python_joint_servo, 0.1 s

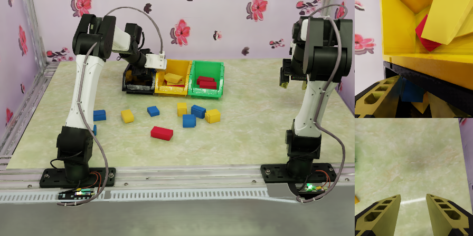R joints -10 75 56 -49 0 0, 291 -355 121, 37 -6 -93, -17 -98 0, 48. L joints -15 129 94 -11 15 86, 556 119 49, 58 -41 -70, -73 11 -67, 42. Camera -835 50 748, 83 -2 -55, -2 -100 0
right.servo_j([-0.170, 1.318, 0.983, -0.848, -0.006, 0.003])
right.gripper.move(0.048)
left.servo_j([-0.269, 2.258, 1.646, -0.188, 0.265, 1.499])
left.gripper.move(0.042)

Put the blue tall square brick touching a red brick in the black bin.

left.servo_j([-0.270, 2.201, 1.687, -0.282, 0.260, 1.491])
left.gripper.move(0.041)
